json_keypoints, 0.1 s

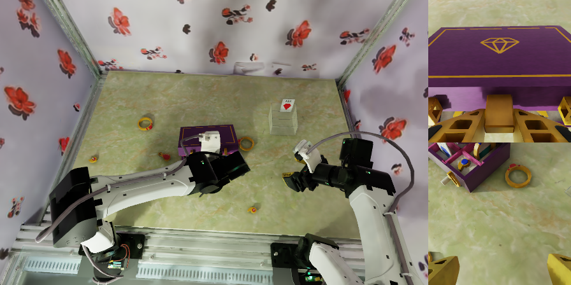R 242 -251 150, 44 54 -72, 77 -64 -1, 68. L 276 11 139, 73 9 -68, 11 -99 -1, 20. Camera -21 -15 784, 47 2 -88, 6 -100 1
{"right": {"points": [189.6, -316.3, 235.6, 208.3, -223.4, 149.9, 275.9, -279.1, 149.2]}, "left": {"points": [188.6, 0.2, 220.0, 278.3, -8.8, 138.4, 273.9, 31.0, 138.9]}}

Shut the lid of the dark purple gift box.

{"right": {"points": [189.4, -316.1, 235.6, 208.1, -223.2, 149.9, 275.8, -278.9, 149.2]}, "left": {"points": [170.2, -0.8, 184.1, 257.1, -10.2, 99.7, 252.8, 27.5, 99.7]}}
